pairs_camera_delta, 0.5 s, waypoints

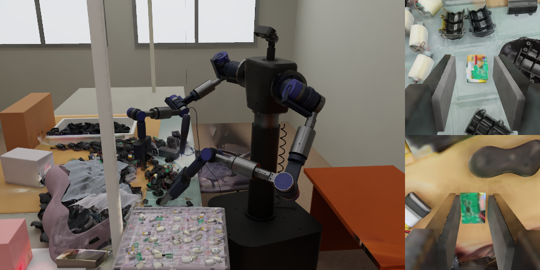R -335 187 2037, 0 94 34, -29 33 -90, 19. L -177 299 1626, -64 70 32, 9 -35 93, 28. Camera 892, 0 -94 -34

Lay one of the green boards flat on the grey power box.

R: position x=+0 y=-16 z=-6 grip=-3 | L: grip=-1
